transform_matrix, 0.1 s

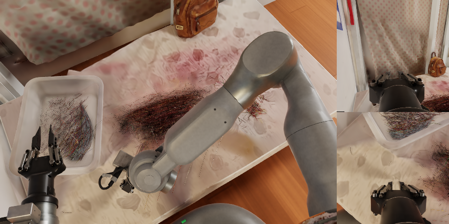R 391 78 22, 30 20 -93, 57 -82 1, 19. L 510 189 317, 93 -31 -18, -32 -95 0, 24. Camera 140 66 934, 38 -22 -90, -50 -87 0
right matrix: 0.762 0.575 0.298 0.391 0.539 -0.818 0.201 0.078 0.359 0.007 -0.933 0.022; gripper: 0.019
left matrix: 0.166 -0.318 0.934 0.510 -0.058 -0.948 -0.313 0.189 0.985 -0.002 -0.175 0.317; gripper: 0.024

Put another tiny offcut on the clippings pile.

right matrix: 0.761 0.577 0.297 0.392 0.540 -0.817 0.202 0.082 0.359 0.007 -0.933 0.017; gripper: 0.020
left matrix: 0.167 -0.318 0.933 0.510 -0.057 -0.948 -0.313 0.189 0.984 -0.001 -0.176 0.317
